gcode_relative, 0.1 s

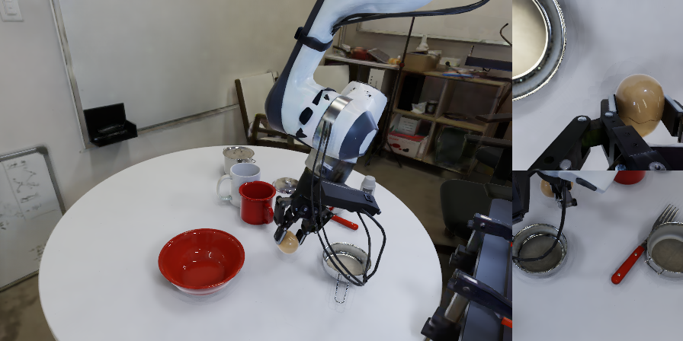R 509 66 44, 19 32 -93, 52 77 38, 44. Camera 242 535 491, 54 -70 -47, -78 -63 4

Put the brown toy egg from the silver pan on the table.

G91 G1 X-0.2 Y-0.1 Z-2.8 A0.0 B0.0 C0.0 S3.3
